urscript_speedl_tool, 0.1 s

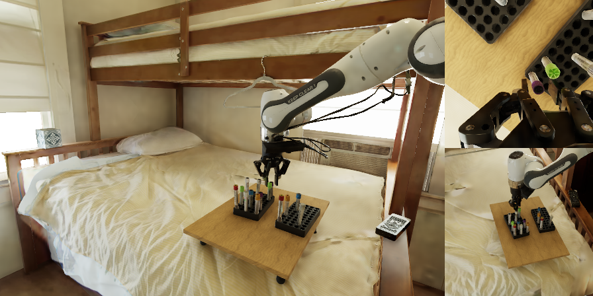R 198 324 868, 6 100 3, -99 7 -16, 35. Camera 617, 1 22 98, 100 -3 0

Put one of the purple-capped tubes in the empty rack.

speedl(in_tool([0.000, 0.000, 0.000, 0.00, 0.00, 0.00]), a=5)
rq_move(157)
